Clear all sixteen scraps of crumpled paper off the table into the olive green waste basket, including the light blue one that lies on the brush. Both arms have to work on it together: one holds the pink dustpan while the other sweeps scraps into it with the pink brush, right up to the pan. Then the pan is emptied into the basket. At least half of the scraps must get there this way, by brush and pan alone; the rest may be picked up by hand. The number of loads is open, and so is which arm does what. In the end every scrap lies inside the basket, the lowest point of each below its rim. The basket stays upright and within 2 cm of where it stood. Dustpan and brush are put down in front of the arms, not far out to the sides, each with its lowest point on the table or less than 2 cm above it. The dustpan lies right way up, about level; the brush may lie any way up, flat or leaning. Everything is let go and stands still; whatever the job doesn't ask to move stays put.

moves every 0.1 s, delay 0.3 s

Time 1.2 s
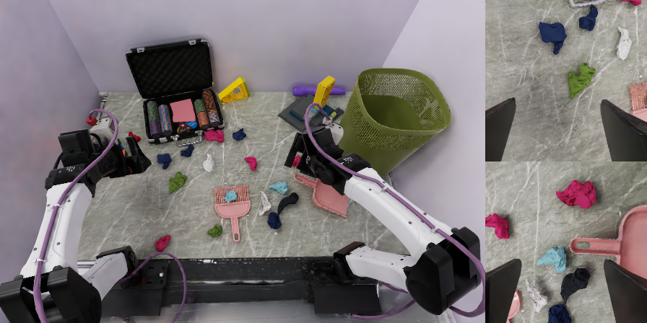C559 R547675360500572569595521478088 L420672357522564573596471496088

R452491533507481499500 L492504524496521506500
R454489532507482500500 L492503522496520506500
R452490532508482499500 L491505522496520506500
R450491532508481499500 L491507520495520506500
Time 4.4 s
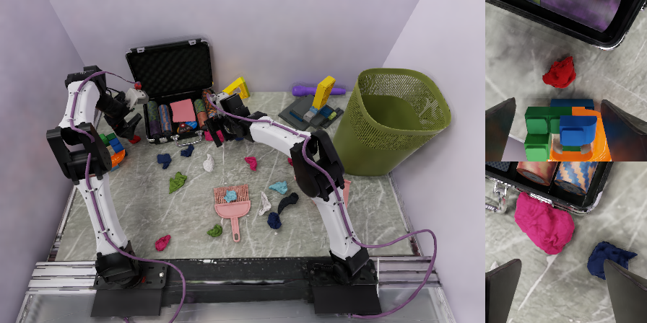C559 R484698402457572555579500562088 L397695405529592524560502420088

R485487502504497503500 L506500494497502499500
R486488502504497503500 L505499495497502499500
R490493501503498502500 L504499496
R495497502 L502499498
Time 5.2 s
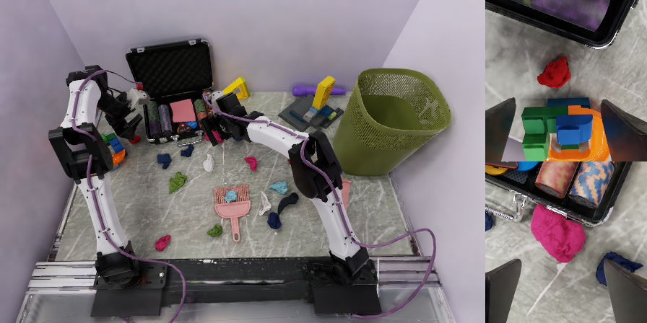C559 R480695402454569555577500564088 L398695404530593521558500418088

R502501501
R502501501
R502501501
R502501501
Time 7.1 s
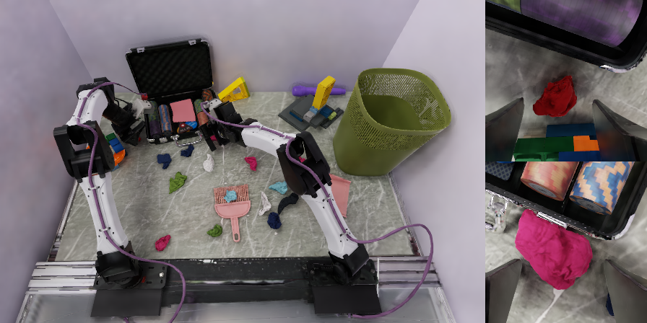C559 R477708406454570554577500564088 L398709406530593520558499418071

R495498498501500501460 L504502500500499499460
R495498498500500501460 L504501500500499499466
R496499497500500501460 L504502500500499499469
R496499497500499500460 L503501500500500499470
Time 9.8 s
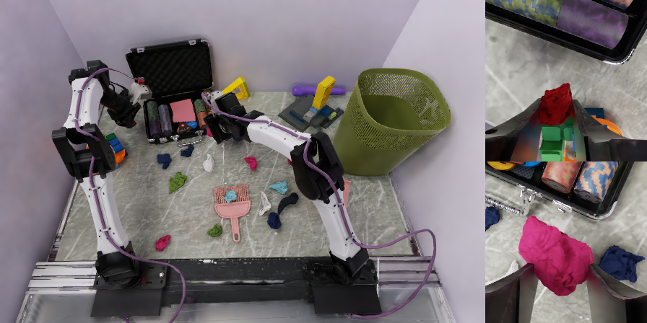C559 R480693400454570554576500565049 L399691411529591529557508418030

R500496502 L498503500
R499499501 L498503500
L499503500
L499503500
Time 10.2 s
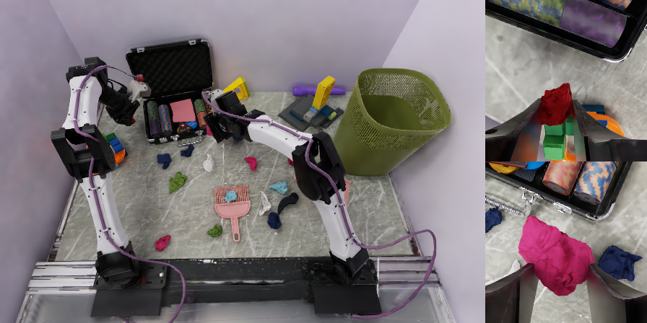C559 R480691400453569555576500565049 L399689411529591530557509419030

L500503501
L500503501
L500503501
L500503501
L500502501
L500502501
L500502501
L500502501
L500502500
L500503500
L500503500
L500503500
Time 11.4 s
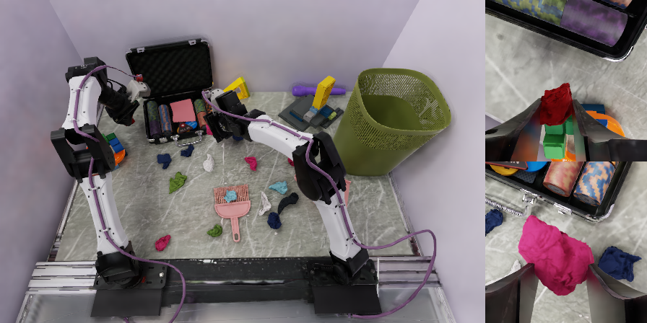C559 R480691400453569555576500565048 L399689411529591531557509419030

R510491502501503501490 L500503500
R521480504502505501490 L500503500
R530469505503508502490 L500503500
R525465507504507503490 L500503500
R526457508505508503460 L500503500
R526459506505509502460 L500503500
R531464503503510501460 L500503500
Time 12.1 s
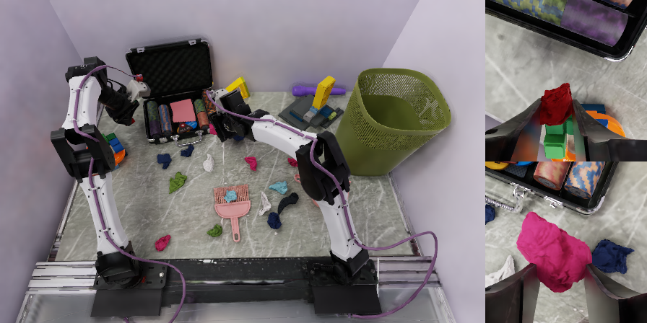C559 R484689401455569557578500562044 L399689411529591531557509419030

R526475500501508499490 L500503500
R529474501501509499490 L500502500
R532473502501509499490 L500502500
R537470502501511499490 L500502500
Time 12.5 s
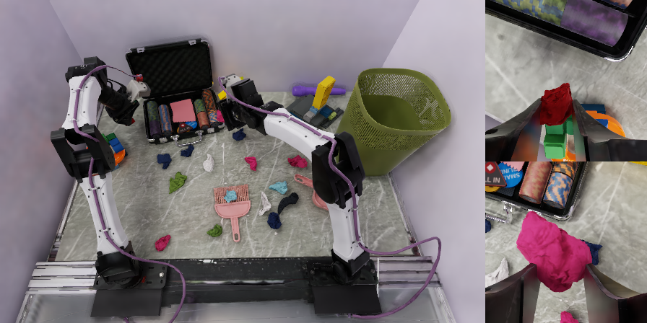C559 R491675404456563564583501556044 L399689411529591531557509419030

R531475501501509499490 L500502500
R531472500502509499490 L500502500
R531472500501509499490
R535471500501510499490
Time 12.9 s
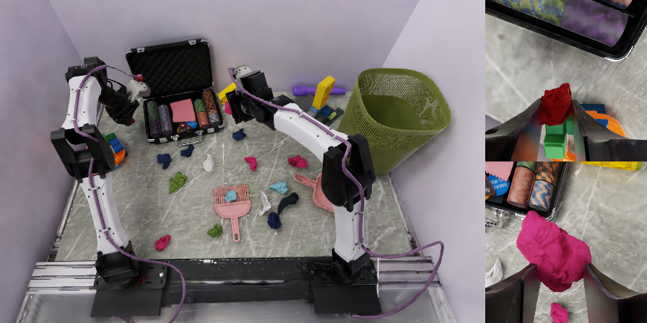C559 R498669406460561569587500550043 L399689411529591531557509419030

R528477499500509499490
R530470501502509499490
R531465503503510499490
R534459504503511500490
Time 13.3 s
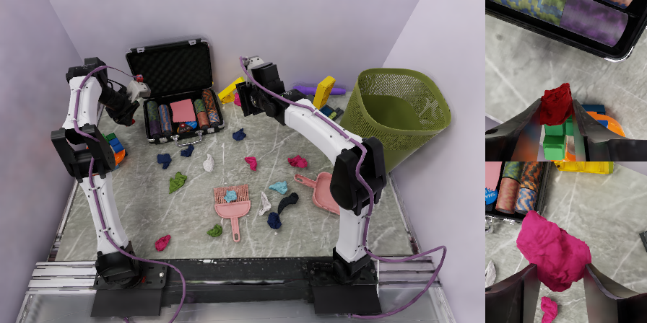C559 R506661407465559573590500544043 L399690411529591530557509419030

R527461503504509500490
R529458503504509501490
R531458502504509500490
R535456503504511500490
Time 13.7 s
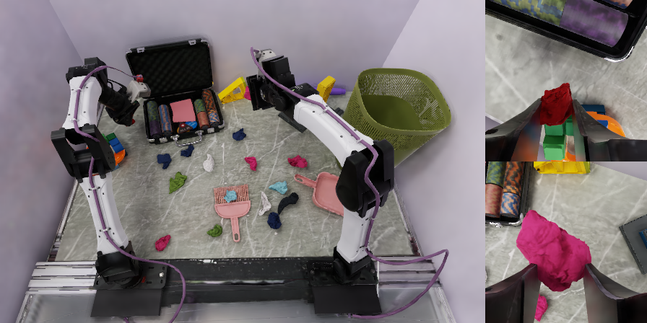C559 R515654409471558576593499536043 L399690411529591530557509419030

R527464501504508500490
R530463499504508500490
R532463498503508500490
R537459499504509500490
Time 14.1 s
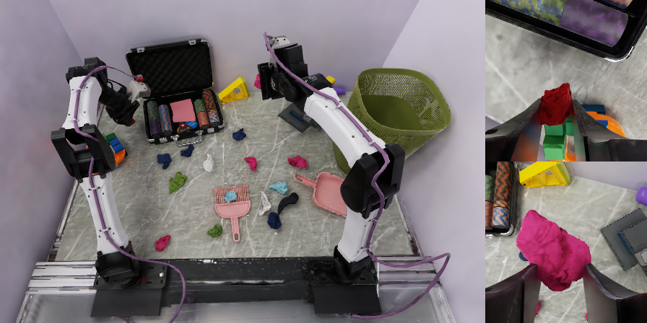C559 R523645411477554581596499529042 L399690411529591530557509419030

R529464498504507500490
R532465496504507500490
R533466495503506499490
R537462495504505499490
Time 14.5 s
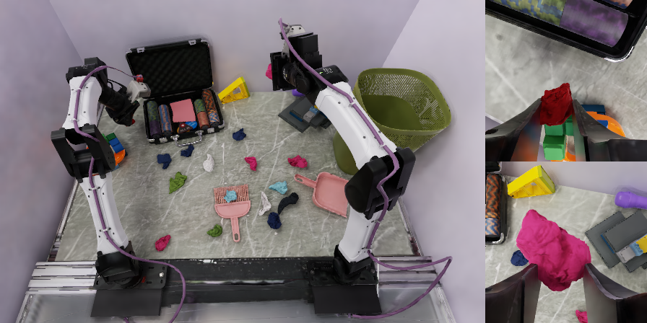C559 R530638412481552583597499523042 L399690411529591530557509419030

R528468495503504499490
R531469492503502499490
R531469490503500499490
R529471490503499499490
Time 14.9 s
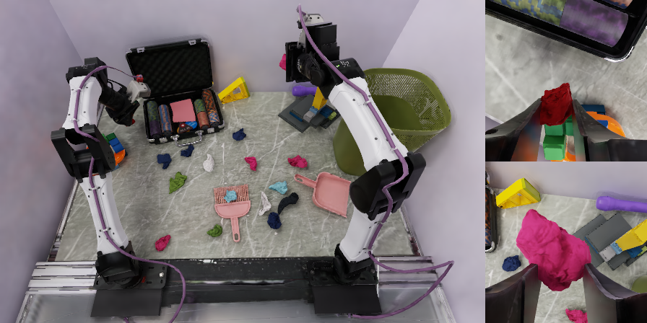C559 R539630412486549586599499517042 L399690411529591530557509419030

R533468488504498500490
R536466487505497500490
R531469487505496500490
R532470485505494500490
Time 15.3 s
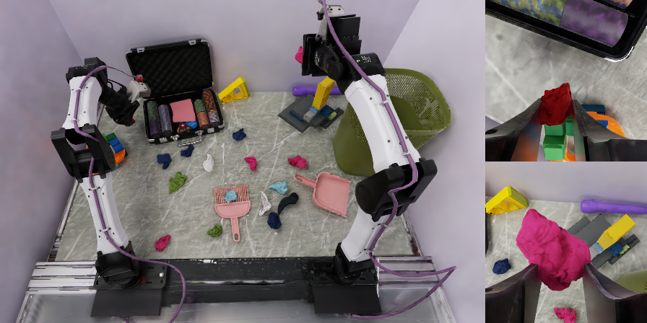C559 R551623412489547588599499512042 L399690411529591530557509419030

R531472484505492500490
R527476484504491499490
R528478482504489499490
R529481481503488499490
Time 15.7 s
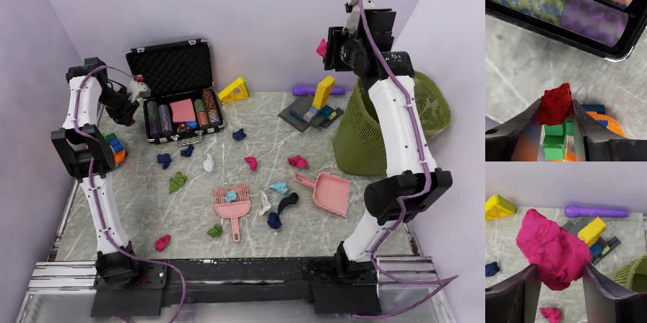C559 R562617410489543589599500512042 L399690411529591530557509419030

R525483482503487500490
R525486481502487500490 L510499488498505501490
R526487480502486500490 L520499477494511501490
R523488480502487500490 L525499469493513501490
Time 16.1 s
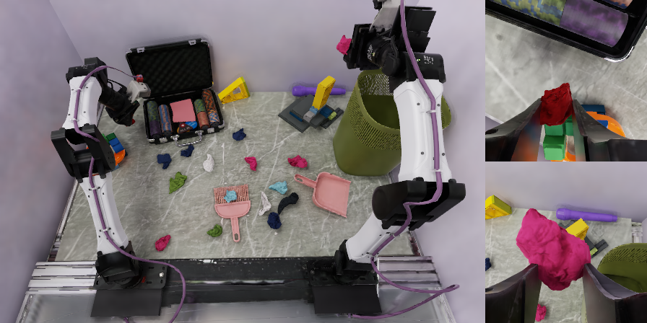C559 R575612406484540590599501517041 L399690411529591530557509419030

R523493480501488499490 L530487465494516503490
R524501480500489499490 L533478462495518504490
R522504482499490499490 L530474465496517504490
R520513485497494499490 L529477463496517504490
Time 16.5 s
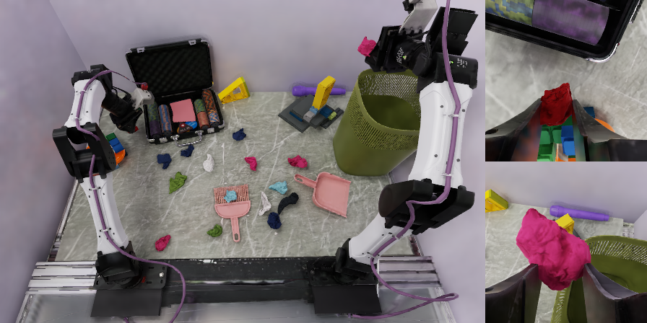C559 R587610402479539590597502523041 L402696406532593521552501414030

R519523487494497498490 L528484458494517505490
R517529490492499498490 L526489457493515505490
R513539493489502498490 L528488457494516505490
R512544495488505498490 L528487458495516506490
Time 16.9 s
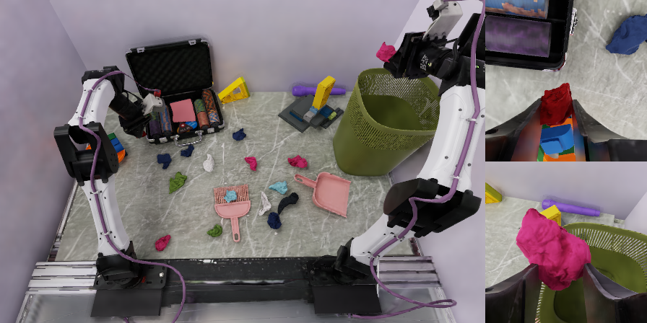C559 R599612397477539589597501525041 L413693396532594510535498406030

R510545496488507498490 L525487459495515505490
R510545499488511497490 L526488460496515506490
R509541502490513495490 L526490459497515506490
R506535504491513495490 L524492459497514506490
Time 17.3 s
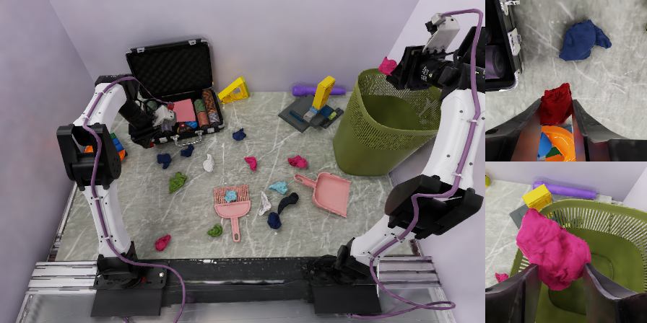C559 R603624395480549585598504521041 L423693386529596499520492402030

R503521504495509496539 L525492460499515506490
R503507504498506497539 L525493463501515506490
R502500503500503498537 L523495464501514505490
L524496464502514505490
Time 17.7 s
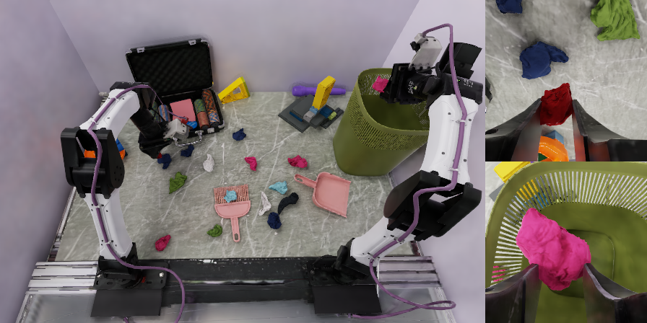C559 R605636395490558580599502511041 L431693376525596491508488401030

R498500501 L525497464503514505490
R497500501 L522498466504513505490
R492488493499497500500 L522498467505512504490
R486477484498495500500 L521499469505511504490
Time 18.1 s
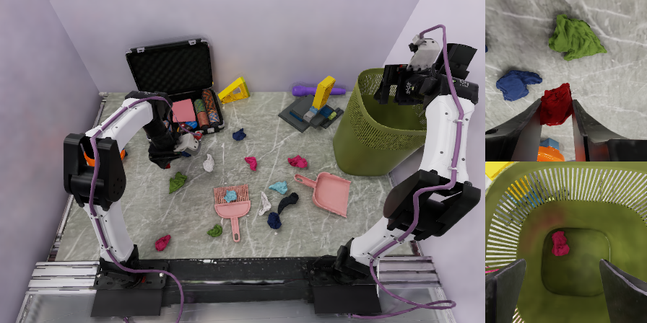C559 R606637396494559580600500508079 L440693366520597487494488401030

R482466476497492500500 L520500469506510503490
R483468477498492500500 L515499475505508503490
R477471474497491500500 L515500475505507503490
R471478471494491501500 L516501474505507503490
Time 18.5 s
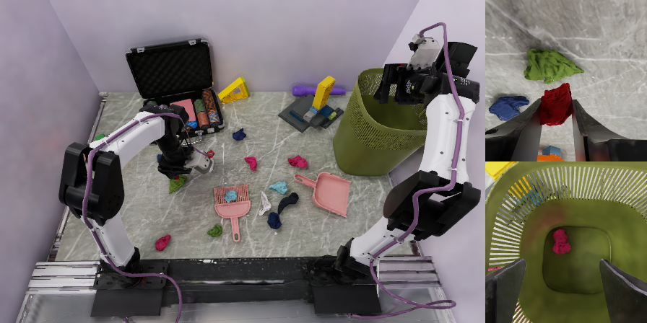C559 R605633394494560580600500508079 L450694355515598487477491403030

R467476469492490501500 L520504468505509503490
R473480475494491501500 L514502474504506502490
R469487477493493501500 L514504474505506502490
R465500480490495502500 L515508474506506502490
